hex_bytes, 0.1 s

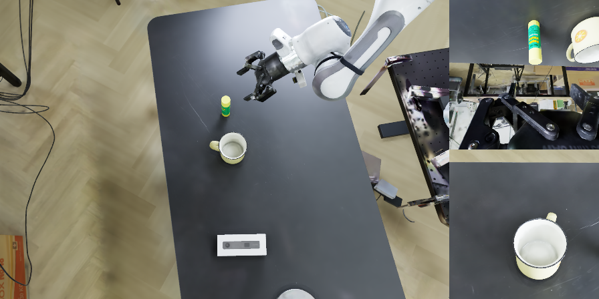R 46 985 506, -74 65 -17, 22 0 -97, 84. Camera 1174, -1 96 29, 100 1 0

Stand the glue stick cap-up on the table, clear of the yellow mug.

7EB7FC8098047F7804011
